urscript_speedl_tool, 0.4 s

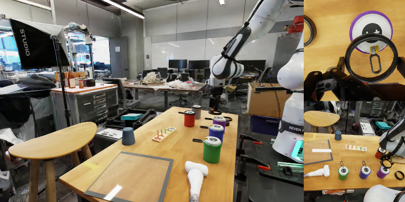R 391 296 935, -1 100 0, -60 0 -80, 79. Camera 426, 0 23 97, 100 1 0

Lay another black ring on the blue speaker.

speedl(in_tool([0.034, 0.113, 0.000, 0.00, 0.00, 0.00]), a=5)
rq_move(132)
